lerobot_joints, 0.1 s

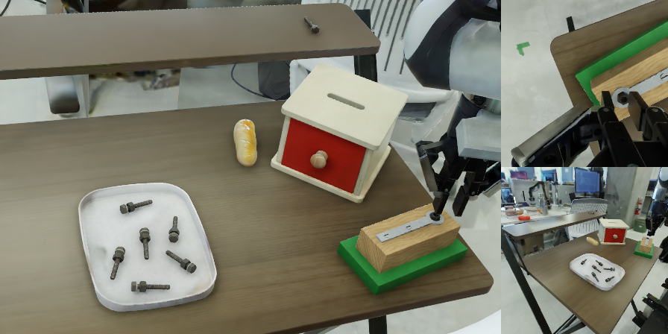R joints -32 30 7 -116 -7 145 -11, 542 -252 87, -2 1 -100, 16 99 0, 24. Camera -97 213 690, 74 -22 -63, -17 -98 15
{"j1.pos": -32.4, "j2.pos": 29.8, "j3.pos": 7.4, "j4.pos": -115.7, "j5.pos": -7.1, "j6.pos": 145.4, "j7.pos": -11.0, "grip.pos": 27}

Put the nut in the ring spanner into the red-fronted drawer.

{"j1.pos": -31.3, "j2.pos": 31.2, "j3.pos": 7.5, "j4.pos": -114.4, "j5.pos": -8.0, "j6.pos": 146.2, "j7.pos": -10.7, "grip.pos": 26}
